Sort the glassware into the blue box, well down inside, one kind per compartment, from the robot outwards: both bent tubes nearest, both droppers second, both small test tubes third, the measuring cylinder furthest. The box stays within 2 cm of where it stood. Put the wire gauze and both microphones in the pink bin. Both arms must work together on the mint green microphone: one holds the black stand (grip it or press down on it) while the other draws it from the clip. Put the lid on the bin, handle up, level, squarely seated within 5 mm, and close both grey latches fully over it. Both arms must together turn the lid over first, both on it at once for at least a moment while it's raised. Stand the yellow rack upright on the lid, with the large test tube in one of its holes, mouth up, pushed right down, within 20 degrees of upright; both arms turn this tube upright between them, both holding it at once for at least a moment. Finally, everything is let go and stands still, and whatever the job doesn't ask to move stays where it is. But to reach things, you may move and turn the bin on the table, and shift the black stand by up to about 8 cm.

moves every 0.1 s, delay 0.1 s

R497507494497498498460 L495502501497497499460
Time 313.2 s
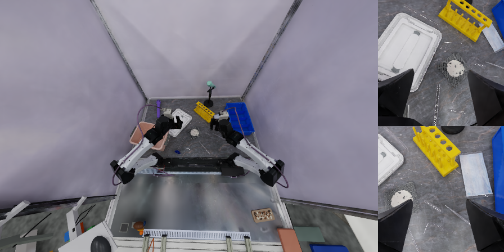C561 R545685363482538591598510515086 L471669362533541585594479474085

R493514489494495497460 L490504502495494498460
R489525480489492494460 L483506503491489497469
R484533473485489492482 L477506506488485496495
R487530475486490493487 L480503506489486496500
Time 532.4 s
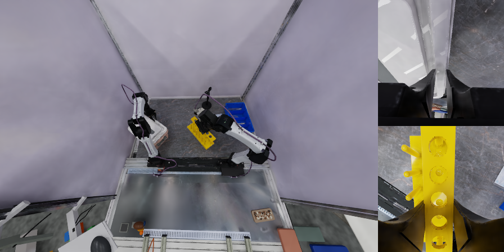C561 R514670341458576549578503562039 L413697381500599490561508579016

L506507495499500497490
L507503492
L506501490
L506501489
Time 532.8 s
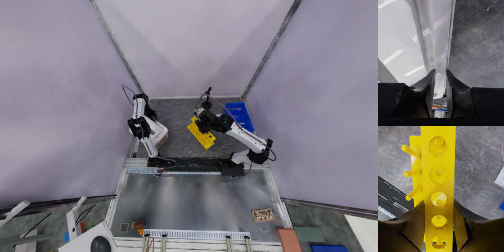C561 R514670341458576549578503562039 L414699380502599489561507579016

L506500488
L506499489
L505500490499500499490
L505502491500500499490
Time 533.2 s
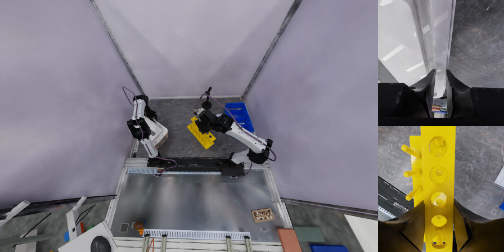C561 R514670341458576549578503562039 L414700379502600492561505579016

L505503492501500499490
L504505494501500499490
L503505497
L503504499
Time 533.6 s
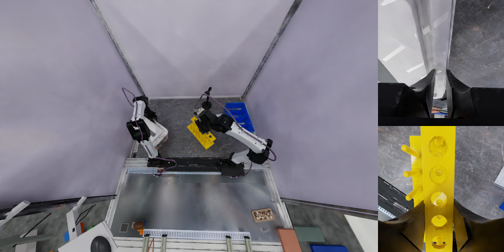C561 R514670341458576549578503562039 L415700377502600494561504579016

L503504500
L503504499
L503504499
L503504499
L503504499
L503504499
L502504499
L502504499
L502504499
L502504499
L502504499
L501501499
L501498500500500498490
L503498501501500497490
L506498503501500496490
L508498503501500495490
L511498504502500494490
L514498505502500493490
L517498506502500493490
L521498506502500492490
L523498507502499491490
L527498507502499491490
L530498508502498491490
L533498509502497491490
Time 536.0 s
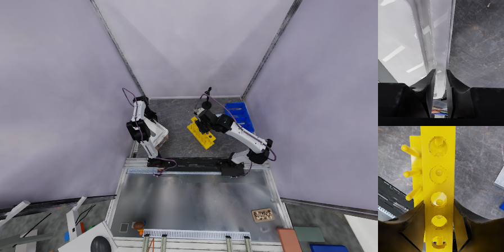C561 R514670341458576549578503562039 L416700377502600495562503579016

L533498510502496491490
L529498509502495491490
L527498509502495492490
L526498509502495492490
